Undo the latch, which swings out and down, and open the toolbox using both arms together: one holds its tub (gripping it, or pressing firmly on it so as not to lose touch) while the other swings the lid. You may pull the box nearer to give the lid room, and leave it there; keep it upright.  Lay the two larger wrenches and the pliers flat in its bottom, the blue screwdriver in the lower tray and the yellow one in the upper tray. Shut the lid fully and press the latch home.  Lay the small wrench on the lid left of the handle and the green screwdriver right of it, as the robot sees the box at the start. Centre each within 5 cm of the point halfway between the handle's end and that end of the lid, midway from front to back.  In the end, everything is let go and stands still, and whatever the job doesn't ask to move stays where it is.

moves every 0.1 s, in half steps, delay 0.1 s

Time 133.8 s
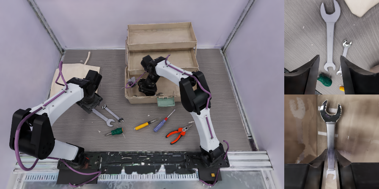C561 R503718367461590482487514598015 L430704343471593521558500582047

R500496500
hold
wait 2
R500496500502500501514 L505524509507502498500
R500496500502500501512 L511550519512504497500
R500496500502500501511 L509570515510504497500
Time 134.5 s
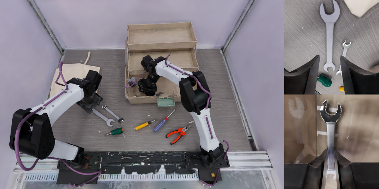C561 R503718367461590482487514598021 L430705344471593522558499581047

L507570513507504498500
R507480485495500496500 L507556513506502499500
R512460471492500494500 L507544511506502499500
R515426464489500494500 L506534505503502500500
R514396465492500494500 L504528501
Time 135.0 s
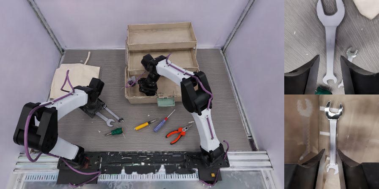C561 R504714366461590482488514598027 L430717343471593522558499581047

R509378469495500496500 L506526502
R508378463492500497500 L506526502
R513396457494496495540 L506518499500502500500
R516412454495492494540 L504512495
R520436452502488494535 L504512495
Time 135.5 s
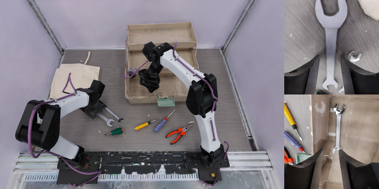C561 R505692364460590484488512598050 L430721343471593522558499581047

R522450456509482495508 L504512495
R525464458512480497505 L504512495
R527482455509480495500 L504512495
R532502452508478493500 L504512495
R536512450508476493500 L504512495
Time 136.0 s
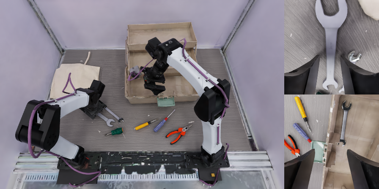C561 R509679356461591487481506598072 L430721343471593522558499581047

R548514436511470496500 L504512495
R552508429517466498500 L504512495
R562510411518464504500 L504512495
R566512402516464505500 L504512495
R571532398511464506500 L504512495
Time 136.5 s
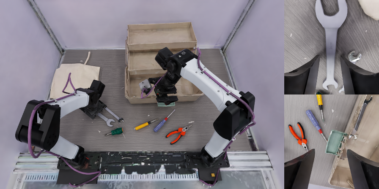C561 R521677340464592488468500595072 L430721343471593522558499581047

R573546402506466505500 L504512495
R576574415502468501500 L504512495
R577590423498470499500 L504512495
R567606440497476498500 L504512495
R557614453496478495500 L504512495
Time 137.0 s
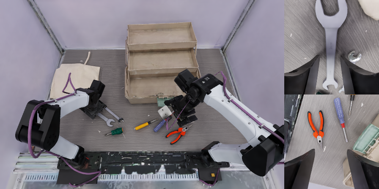C561 R538685320465593487453495588072 L430721343471593522558499581047

R532608475497484498500 L504512495
R519600489498490499500 L504512495
R510570497496494499500 L504512495
R508544493492496497500 L504512495
R505524494492498497500 L504512495
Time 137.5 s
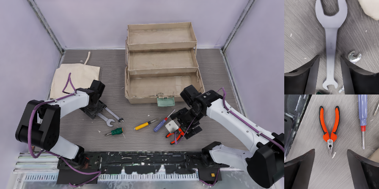C561 R545700313468593483447497585072 L430721343471593522558499581047

R505522491492498497500 L504512495
R505522491492498497500 L504512495
R505522491491498495500 L504512495
R506522489491498495500 L504512495
R506522489491498495500 L504512495
R506520489491498495500 L504512495
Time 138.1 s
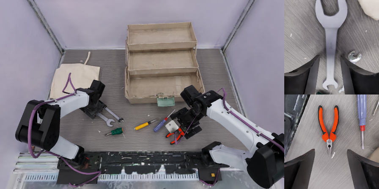C561 R545701313467593484447497585072 L430721343471593522558499581047

R503516492492498497500 L504512495
R501508498 L504512495
L504512495
L504512495
L504512495
